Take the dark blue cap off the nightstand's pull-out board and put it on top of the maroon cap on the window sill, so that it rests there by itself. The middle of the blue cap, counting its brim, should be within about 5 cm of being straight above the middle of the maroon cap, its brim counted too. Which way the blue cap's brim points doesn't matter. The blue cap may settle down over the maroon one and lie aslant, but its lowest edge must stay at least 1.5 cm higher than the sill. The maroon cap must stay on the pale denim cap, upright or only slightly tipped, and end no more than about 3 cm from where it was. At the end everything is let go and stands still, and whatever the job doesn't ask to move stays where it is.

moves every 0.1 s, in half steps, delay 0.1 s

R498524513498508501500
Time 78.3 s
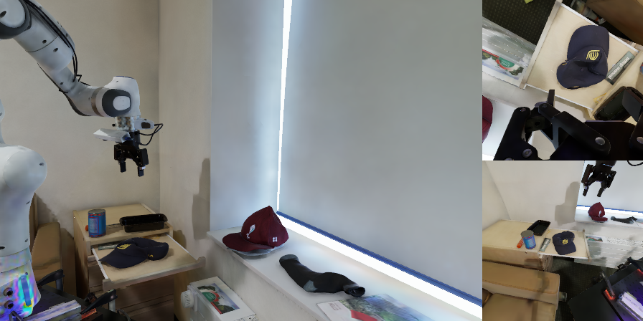C507 R401551543501599515413493550086e359445430

R496548527496514501500
R496572539494522502490
R495588548494524502490
R499582547494524500492
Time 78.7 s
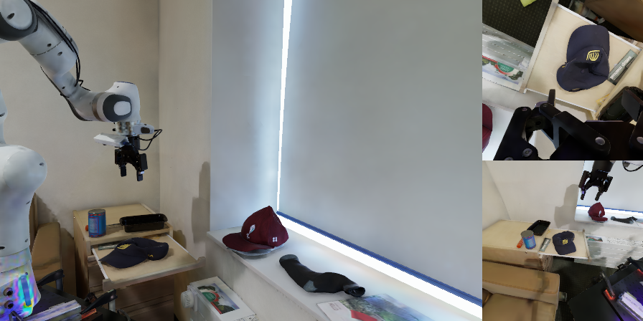C507 R400557545500599513417493555080e361445434

R504582549494524500494
R506582549494526500494
R508578548494526500495
R507584546494526500495
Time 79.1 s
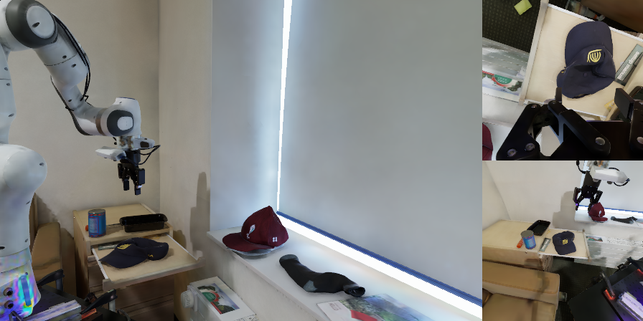C507 R399570550500600510424494565069e365446446

R507588546494526500494
R507584544496524499495
R504588543496526499494
R504590543494526500494
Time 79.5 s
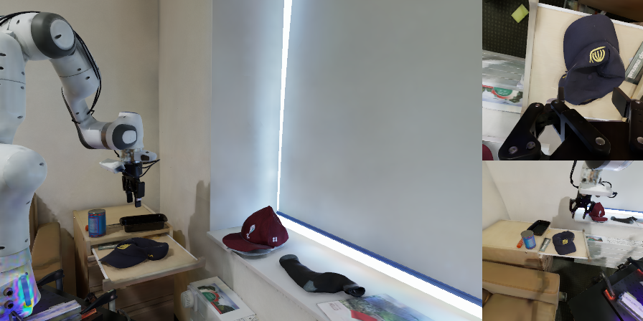C507 R399583554500600507433495574063e370450457

R501586540494524500495
R503588539494524500500
R506584536495524497500
R509578533495522497500
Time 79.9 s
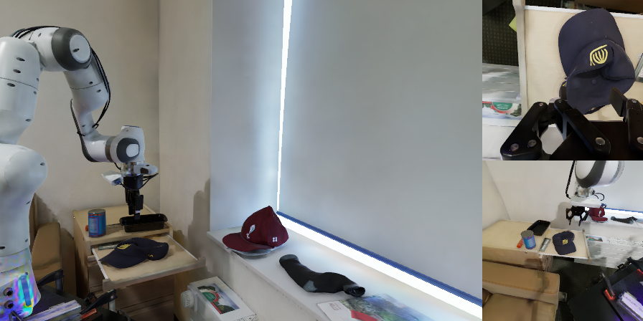C507 R398596558499600503442497582058e375455468

R510564528497518497500
R510552524497516499500
R511542521497514499500
R510534518499512496500
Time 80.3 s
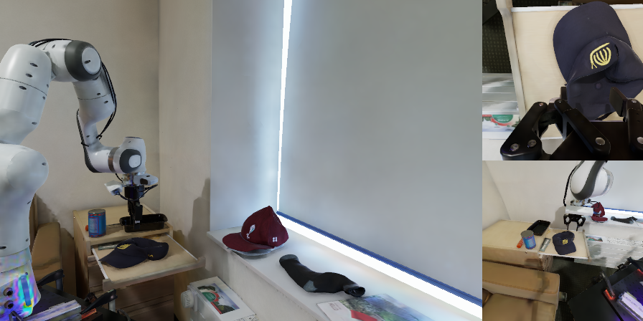C507 R397606560499600501450498586058e377460476

R510526516499510496500
R507522515499508496500
R507520515499506496500
R509520514499506496500
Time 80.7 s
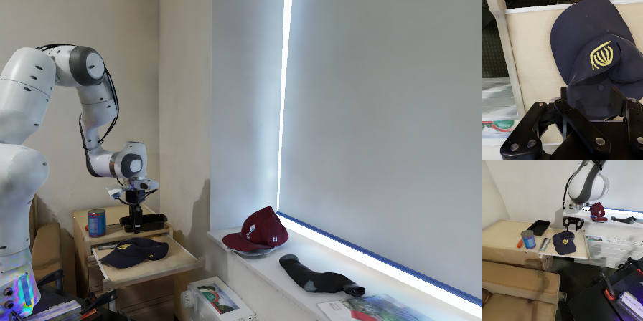C507 R397610561498600500453499588058e378463480

R511520513499506498500
R510516511501506497500
R510512511
R510506509
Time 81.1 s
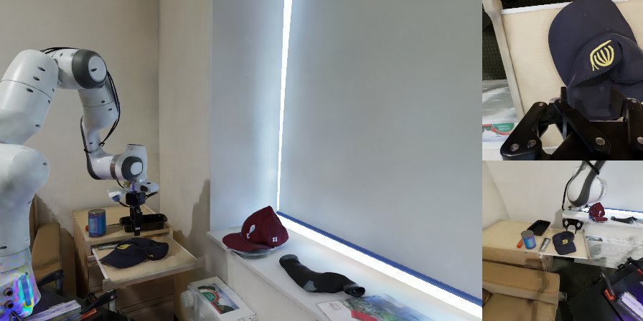C507 R398612562498600500455500589058e378464482

R507502508
R507500508
R507500508
R506500506
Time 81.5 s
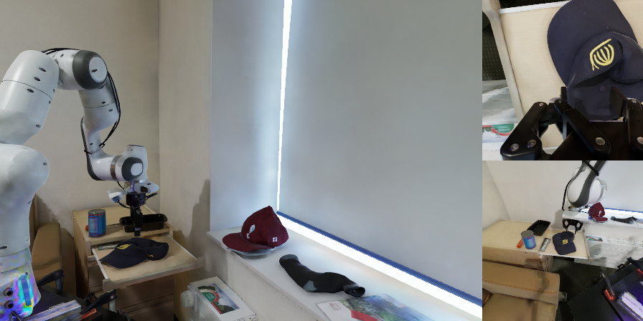C507 R398613562499600500456499590058e378465482

R506502504
R503502503
hold
hold
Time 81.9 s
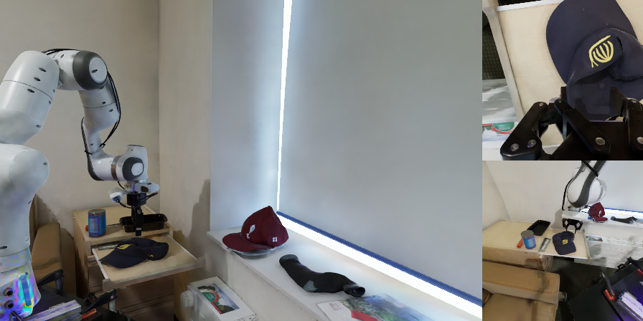C507 R399613563499600500457500590058e378465483

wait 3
R500518500500498500500
R499538503500496500500
R499552503498494501500
R499558504498494501500
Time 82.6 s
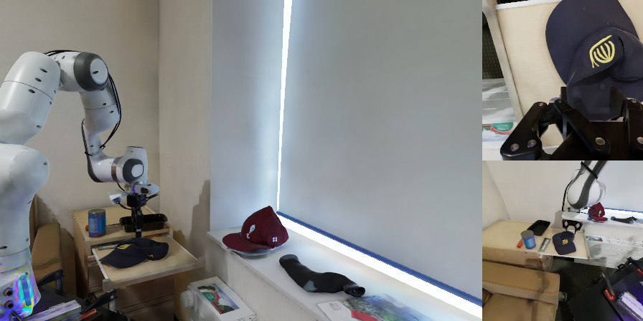C507 R399615563500600500456500590058e379466484

R500552506500494500500
R501542508500494500500
R502526506
R502520506
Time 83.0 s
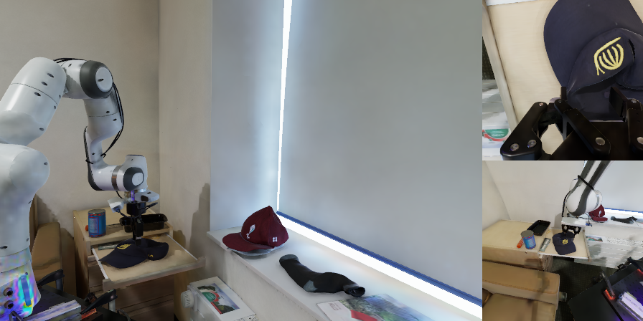C507 R398623563500600500454500589058e380471488

R502516506
R501518504
R501520504
R501520502
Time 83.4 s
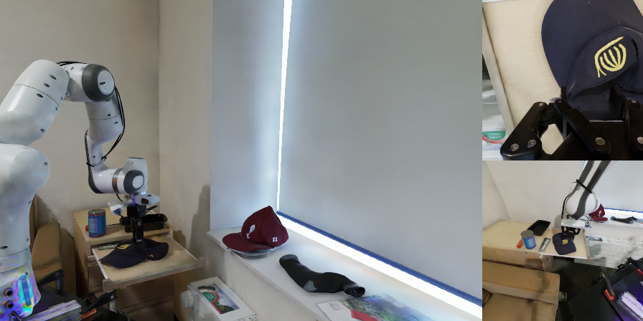C507 R398625564500600500454500589058e380473490

R503518501
R503512501
R503506501
R501502502500496500460
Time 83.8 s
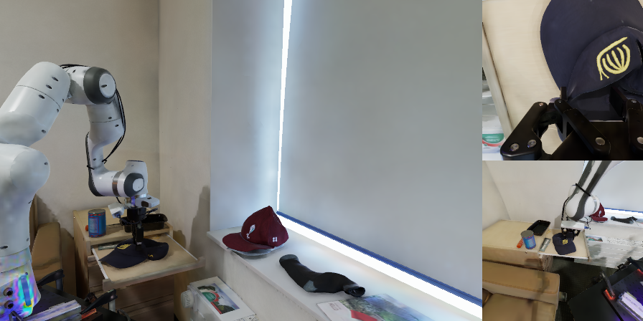C507 R398628564500600500454500589058e381474491

R501500502500496500460
R501498502500496500460
R502500499500498500460
R502500499500498500465
